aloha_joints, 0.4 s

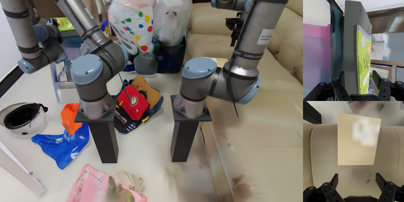R joints -115 -98 -118 -55 90 -116, 378 -533 117, 0 0 -100, 100 1 0, 88. L joints -29 -128 -128 45 41 -67, 562 536 145, 93 13 -33, 33 6 94, 70. Camera -554 -7 589, 73 -3 -69, -3 -100 2
[-0.503, -2.226, -2.242, 0.788, 0.714, -1.170, 0.80, -2.012, -1.711, -2.051, -0.951, 1.571, -2.020, 1.00]

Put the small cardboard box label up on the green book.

[-0.503, -2.226, -2.242, 0.788, 0.715, -1.170, 0.80, -1.997, -1.648, -2.017, -1.049, 1.571, -2.004, 1.00]
